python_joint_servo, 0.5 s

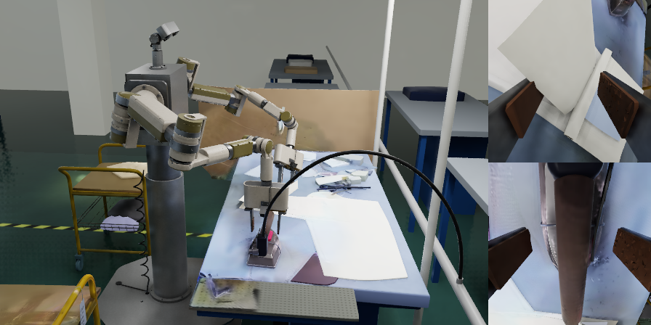R joints -14 44 -107 -103 -83 -24, 443 -320 94, 0 0 -100, -100 9 0, 84. L joints 20 52 -81 -120 52 30, 502 153 68, -7 -70 -71, -79 -40 47, 55. Camera 525 -1773 869, -10 93 -34, 99 11 0
right.servo_j([-0.250, 0.761, -1.860, -1.792, -1.447, -0.413])
right.gripper.move(0.084)
left.servo_j([0.354, 0.901, -1.415, -2.088, 0.914, 0.518])
left.gripper.move(0.055)

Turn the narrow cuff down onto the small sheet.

left.servo_j([0.349, 0.821, -1.538, -2.056, 0.890, 0.824])
left.gripper.move(0.056)
